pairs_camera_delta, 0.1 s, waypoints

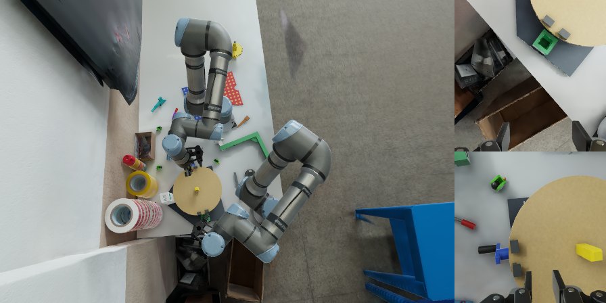R -190 86 1247, 10 38 92, 20 90 -39, 25. L -48 386 1095, 0 26 97, 58 -79 21, 66. Camera 1429, 0 -26 -96

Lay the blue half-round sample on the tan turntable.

R: position x=-4 y=-29 z=+2 rotation rx=-0.5 ry=+1.3 rz=+1.3 grip=+1 | L: position x=+0 y=+0 z=+0 rotation rx=+0.0 ry=-0.3 rz=+0.6 grip=+1
